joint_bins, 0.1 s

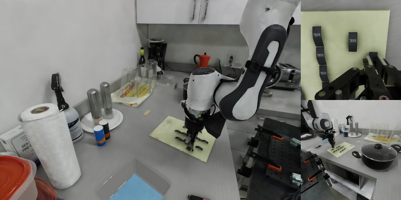R joints 15 27 5 -143 -17 168 32, 414 178 20, -1 -1 -100, -7 100 -1, 12. Camera 259 645 495, 56 -69 -47, -77 -63 1

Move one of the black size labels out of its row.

128 128 128 128 128 128 128 1
